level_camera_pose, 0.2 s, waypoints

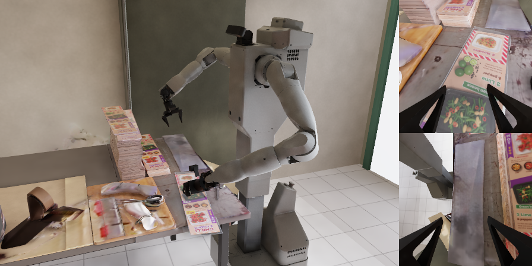R -161 733 2194, 33 84 -44, -93 20 -32, 88. L -43 874 1567, -45 60 66, 84 5 53, 80. Camera 899, 0 34 94, 100 0 0
R460683799533584456407520468088 L489718642455560566584505553080

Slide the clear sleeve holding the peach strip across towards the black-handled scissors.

R460683798533583456407519468090 L489721636454562563582504556080
